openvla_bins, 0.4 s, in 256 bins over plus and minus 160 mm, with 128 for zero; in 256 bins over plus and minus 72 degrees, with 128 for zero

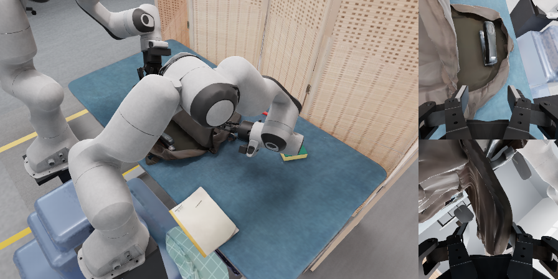R 26 -66 1156, -88 -27 40, -43 6 -90, 50. L -229 -211 1253, 5 99 12, -79 12 -60, 50. Camera 942, 0 -68 -73

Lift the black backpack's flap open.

128 128 128 128 128 128 150 153 131 142 99 134 122 150
